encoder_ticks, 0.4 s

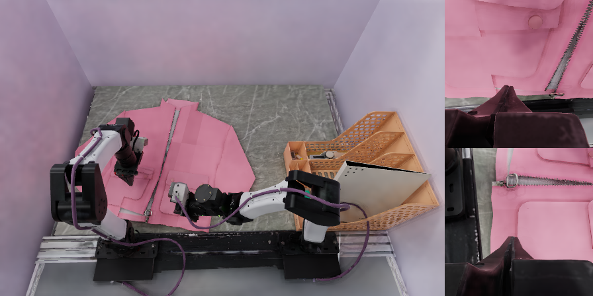R joints 76 101 44 32 -5 -2, 102 143 82, 15 89 -43, 99 -16 0, 0. L joints 0 89 57 -60 -1 9, 215 310 77, -2 1 -100, -16 -99 -1, 0. Camera -183 16 968, 51 -3 -86, -2 -100 2
2910,3202,2547,2409,1992,2020,0,2047,3056,2700,1367,2038,2145,0

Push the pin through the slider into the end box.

2943,3301,2557,2497,2019,2036,0,2047,3056,2700,1367,2038,2145,0
